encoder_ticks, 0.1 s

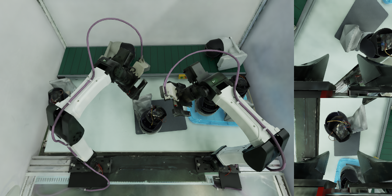R joints 32 77 80 -66 -33 -59, 208 -91 236, 3 66 -75, 98 13 16, 85. L joints -31 97 96 -65 11 16, 302 100 206, 25 -38 -89, -76 -64 5, 86. Camera -175 8 951, 51 2 -86, 1 -100 -2
2418,2925,2964,1294,1678,1372,85,1696,3148,3136,1313,2172,2230,86

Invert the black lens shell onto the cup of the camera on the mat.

2414,3023,3028,1219,1604,1163,86,1740,3052,3013,1469,2227,2106,87
